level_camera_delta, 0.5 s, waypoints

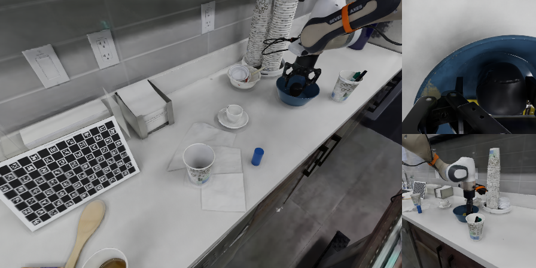R 417 540 778, -1 100 1, 93 1 -37, 69. Camera 581, 0 74 67, 100 -1 0

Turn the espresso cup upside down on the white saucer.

R503425491498500500513
